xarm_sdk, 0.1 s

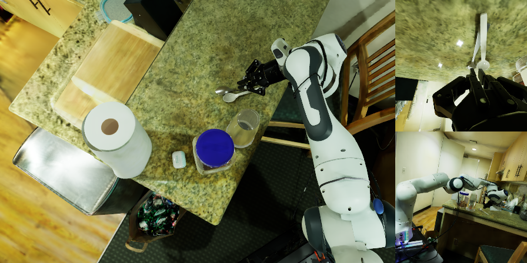R 813 -145 51, 31 64 -70, -90 44 0, 14. Camera 520 203 997, 22 -13 -97, -49 -87 0
arm.set_servo_cartesian([812.9, -144.5, 51.1, 179.8, 45.5, -116.2])
arm.set_gripper_position(134)

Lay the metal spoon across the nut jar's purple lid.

arm.set_servo_cartesian([814.5, -141.8, 42.2, 179.8, 46.0, -116.6])
arm.set_gripper_position(139)
